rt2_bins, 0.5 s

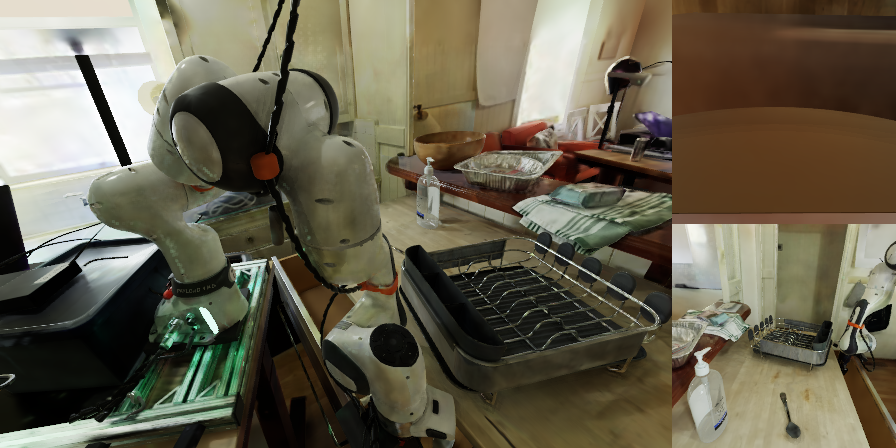R 385 -262 -166, 6 3 -100, -35 94 0, 38. Camera 286 -556 514, 5 90 -43, 99 -10 -11

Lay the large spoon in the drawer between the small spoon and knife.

0 125 127 207 128 129 129 144
